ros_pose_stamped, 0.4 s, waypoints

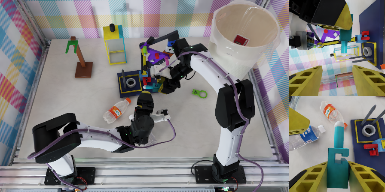R 336 -69 154, -11 61 -78, 99 12 -4, 29. L 270 -3 186, 99 -10 -10, -8 13 -99, 50. Camera -166 -6 948, 50 1 -87, -1 -100 -1
right_pose: {position: {x: 0.3362, y: -0.0694, z: 0.1540}, orientation: {x: -0.631, y: -0.702, z: -0.203, w: 0.260}}
right_gripper: {position: 0.0286}
left_pose: {position: {x: 0.2701, y: -0.0034, z: 0.1863}, orientation: {x: -0.464, y: 0.577, z: -0.469, w: 0.481}}
left_gripper: {position: 0.0503}

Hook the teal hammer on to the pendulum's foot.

right_pose: {position: {x: 0.3359, y: -0.0695, z: 0.1571}, orientation: {x: -0.630, y: -0.703, z: -0.208, w: 0.255}}
right_gripper: {position: 0.0000}
left_pose: {position: {x: 0.2727, y: -0.0126, z: 0.1788}, orientation: {x: -0.466, y: 0.558, z: -0.471, w: 0.499}}
left_gripper: {position: 0.0514}
